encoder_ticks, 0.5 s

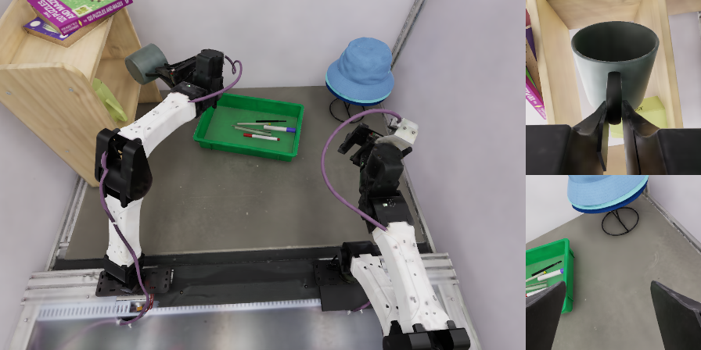R joints 2 34 34 -9 20 21, 282 -342 262, 94 -31 -17, -34 -89 -29, 86. L joints -30 121 110 -11 -73 71, 516 210 317, 71 69 -12, -13 -4 -99, 11. Camera -164 -40 861, 51 -3 -86, -5 -100 1
2067,2439,2430,1947,2271,2282,86,1703,3429,3301,1926,1222,2861,11

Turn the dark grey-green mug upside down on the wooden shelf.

2067,2439,2430,1947,2271,2282,86,1694,3513,3405,1630,1160,3121,0
